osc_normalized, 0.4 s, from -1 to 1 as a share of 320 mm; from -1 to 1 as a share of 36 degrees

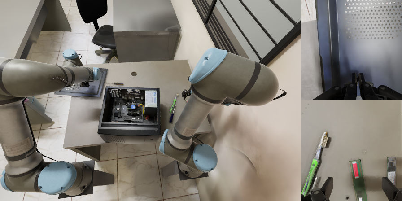R 442 -437 65, 1 -1 -100, -10 -99 1, 88. L 638 330 50, 0 0 -100, 98 -18 0, 8. Camera -59 -14 980, 48 -12 -87, -13 -99 6

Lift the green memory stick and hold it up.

[-0.035, -0.009, -0.040, 0.001, 0.003, 0.203, -1.00, 0.000, 0.000, 0.000, 0.000, 0.000, 0.000, 1.00]
